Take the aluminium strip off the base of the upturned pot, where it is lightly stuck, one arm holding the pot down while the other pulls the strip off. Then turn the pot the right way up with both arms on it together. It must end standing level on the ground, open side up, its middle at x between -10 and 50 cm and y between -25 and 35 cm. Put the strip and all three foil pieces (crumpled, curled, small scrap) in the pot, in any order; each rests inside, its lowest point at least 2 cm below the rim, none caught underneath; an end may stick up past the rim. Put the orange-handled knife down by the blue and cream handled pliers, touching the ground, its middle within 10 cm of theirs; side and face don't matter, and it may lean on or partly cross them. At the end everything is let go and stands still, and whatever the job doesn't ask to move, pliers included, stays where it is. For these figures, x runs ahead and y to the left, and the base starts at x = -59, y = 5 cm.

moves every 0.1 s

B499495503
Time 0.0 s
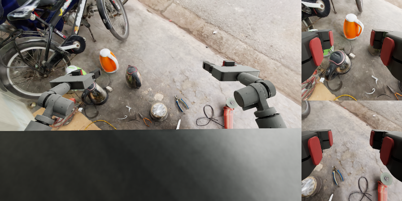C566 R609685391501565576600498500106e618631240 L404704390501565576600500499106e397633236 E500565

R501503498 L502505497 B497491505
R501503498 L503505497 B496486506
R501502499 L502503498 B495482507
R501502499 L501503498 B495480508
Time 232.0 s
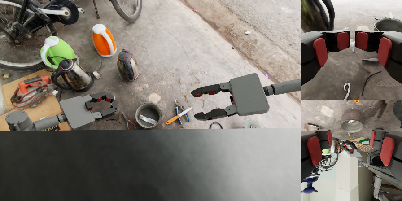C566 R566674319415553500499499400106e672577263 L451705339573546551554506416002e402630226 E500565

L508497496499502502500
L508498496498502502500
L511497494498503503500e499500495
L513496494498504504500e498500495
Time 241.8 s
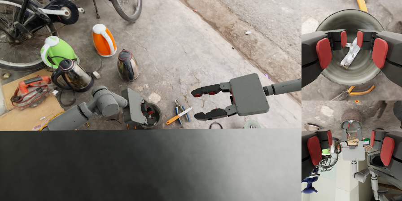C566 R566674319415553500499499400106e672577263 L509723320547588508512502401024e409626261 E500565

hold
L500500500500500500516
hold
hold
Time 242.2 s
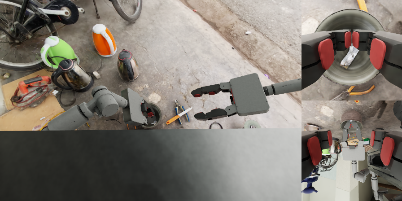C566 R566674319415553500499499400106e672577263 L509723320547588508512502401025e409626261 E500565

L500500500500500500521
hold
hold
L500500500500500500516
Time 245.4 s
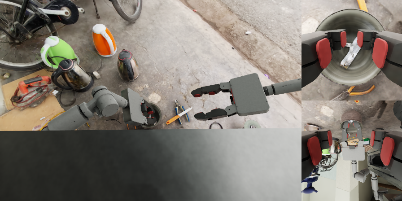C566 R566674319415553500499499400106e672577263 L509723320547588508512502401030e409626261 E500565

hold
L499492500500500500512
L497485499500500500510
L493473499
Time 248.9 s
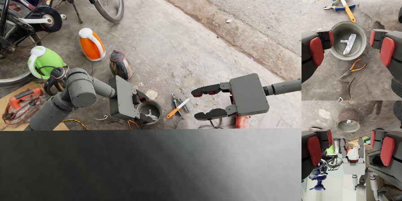C566 R562679320415553500499499400106e668581264 L497698320546588508512503401106e401629267 E500565

B494519477
B494519477
B494519477
B494519477
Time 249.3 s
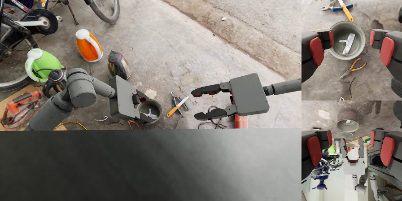C566 R559677320415553500500499400106e665580264 L494696320546588508512503401106e398627266 E500565

B494518477
B494518478
B494518478
B494518478
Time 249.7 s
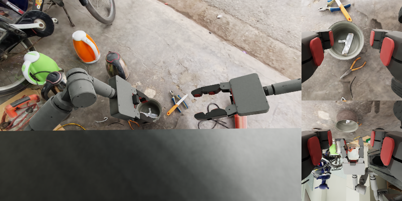C567 R562675319415553501499499400106e668577262 L497694320547588508511503401106e401625267 E500565

B494519477
B494519477
B494519477
B494519477
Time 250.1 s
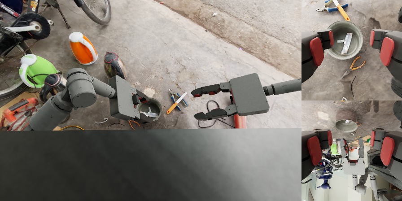C566 R564675321415553499500499400106e671578266 L499694321546588509512503401106e404625267 E500565

B494518477
B494518477
B494518478
B494518478
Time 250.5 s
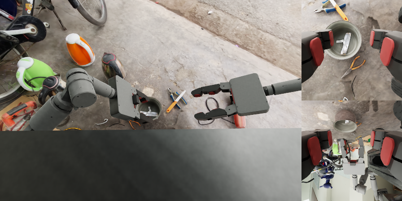C565 R560674320415553501498499400106e666576263 L495693321547588508510503401106e399624269 E500565

B494518478
B494519477
B494519477
B494519477
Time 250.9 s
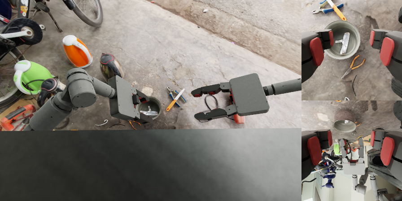C566 R562675321415553500499499400106e668578265 L496694322546588508512503401106e401625268 E500565

B494519477
B494518478
B493518478
B495514483
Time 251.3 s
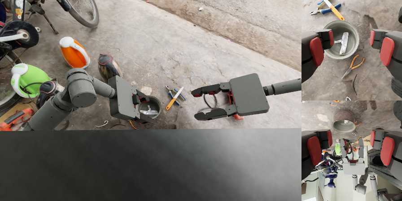C565 R561674323415553500499499400106e668577267 L496693323546588508511503401106e400624270 E500565

B496509489
B497505493
hold
hold
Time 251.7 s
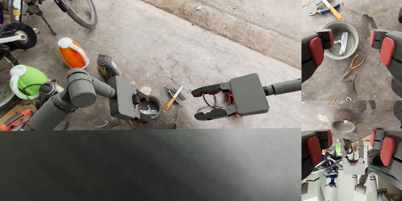C565 R561674323415553500499499400106e668577267 L496693324546588508511503401106e400625270 E500565

hold
hold
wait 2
L494500500500499498500
L488501500501498497500
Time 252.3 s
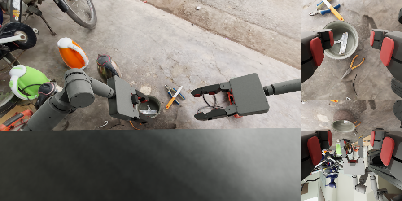C565 R561674323415553500499499400106e668577267 L495693324548587509513503401106e398625269 E500565

L485503500501498497500
L485503499501498497500
L485502500501497496500
L485503500501497496500
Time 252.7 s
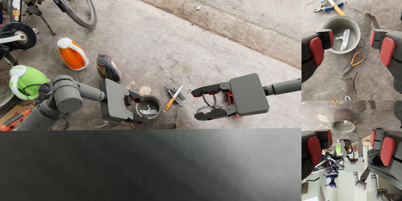C565 R561674323415553500499499400106e668577267 L488694324552585512517504402106e391627262 E500565

L485503500501498497500
L491502499
L491501499500498498500
L488502500501497496500
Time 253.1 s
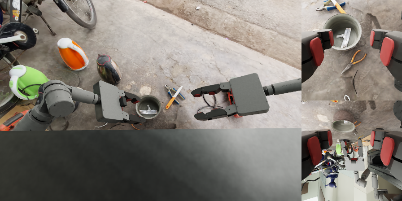C565 R561674323415553500499499400106e668577267 L484695324555582515520505402106e385628256 E500565

L486503499501497496500
L485503499501498497500
L486502499501498496500
L485502500501497496500
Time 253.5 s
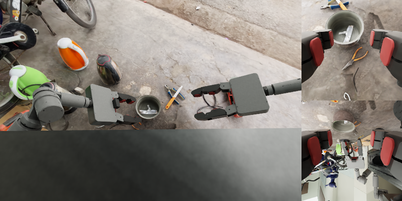C565 R561674323415553500499499400106e668577267 L478696324558579518524505403106e378628248 E500565

L486503499500497497500
L491502499
L491501499500499498500
L488502500501498496500e482494486
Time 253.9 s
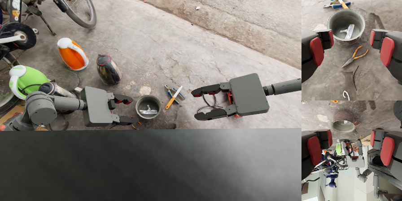C565 R561674323415553500499499400106e668577267 L473697324561577520526505404106e373627243 E500565

L486503499501497496500e480493483
L485503499501498497500
L486502499501498497500
L486503500501497496500
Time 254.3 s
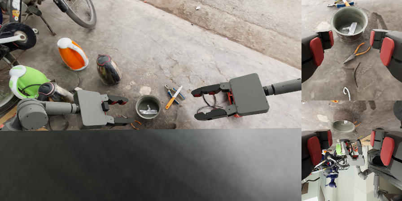C565 R561674323415553500499499400106e668577267 L467698324564573524530505405106e366624236 E500565

L486503499501497496500
L491502499
L491503498500499498500
L488503498501498497500
